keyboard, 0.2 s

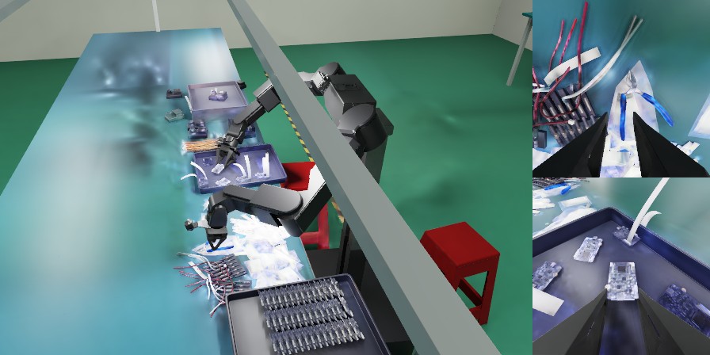R -208 1027 1601, -38 58 -72, -88 0 47, 40. L -185 1006 1057, -15 99 -5, -25 1 97, 36. Camera 1048, 0 56 83, 100 0 0

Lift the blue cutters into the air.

R> r1 x10
